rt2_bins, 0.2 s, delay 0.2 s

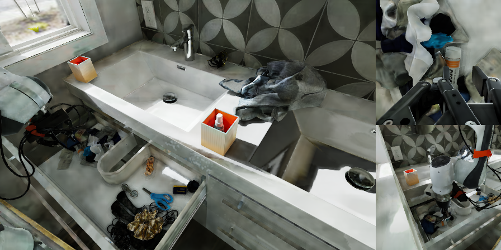R 350 205 -151, 16 -12 -98, -92 35 -19, 31. Camera 111 -489 444, 62 35 -71, 44 -89 -5

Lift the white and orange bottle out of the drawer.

0 127 130 126 129 128 128 160
